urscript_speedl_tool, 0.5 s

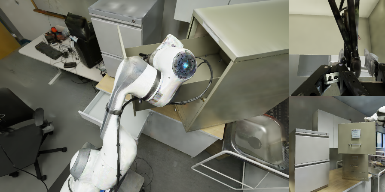R 19 452 526, -23 59 78, -96 1 -28, 33. Camera 1116, 0 82 57, 100 0 0

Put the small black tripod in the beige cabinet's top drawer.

speedl(in_tool([-0.001, 0.003, 0.000, 0.00, 0.00, 0.00]), a=5)
rq_move(71)
